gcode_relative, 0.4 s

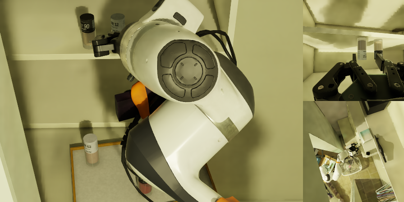R 738 -389 1062, 83 -40 -39, 44 90 1, 47. Camera 169 65 1504, 57 -52 -63, -68 -74 -1

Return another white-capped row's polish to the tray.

G91 G1 X9.0 Y-4.8 Z0.8 A-0.1 B-0.3 C0.1 S46.8
